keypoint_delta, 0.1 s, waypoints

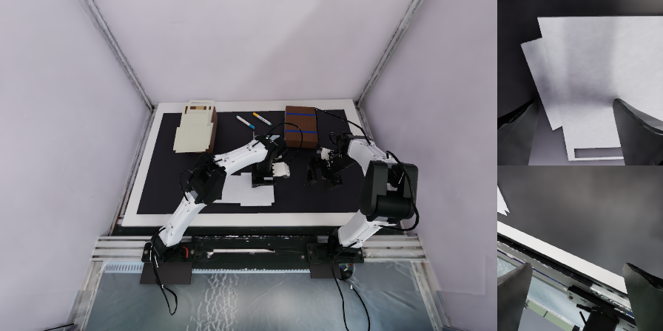R 249 782 345, -47 88 -3, 88 47 3, 88. L 6 839 411, -2 100 -2, 0 -2 -100, 70. Camera 855, -2 87 49, 100 3 0

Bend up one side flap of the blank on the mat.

R500500499496498501504502502 L500533494500502515497497500
